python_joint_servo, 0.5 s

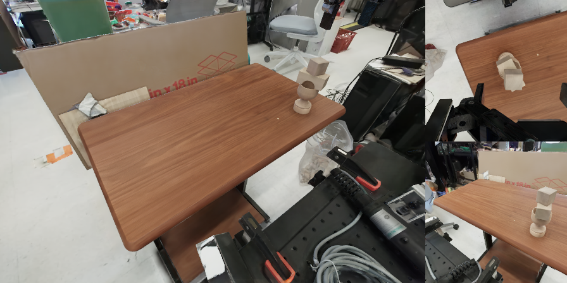R joints -2 -4 -17 -135 0 133 -6, 472 -162 203, 2 2 -100, 24 97 2, 87. Camera 256 276 321, 59 -40 -70, -55 -83 1
arm.servo_j([-0.035, -0.064, -0.305, -2.348, -0.006, 2.313, -0.096])
arm.gripper.move(0.087)

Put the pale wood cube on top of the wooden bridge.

arm.servo_j([-0.030, -0.086, -0.310, -2.361, -0.061, 2.293, -0.041])
arm.gripper.move(0.088)
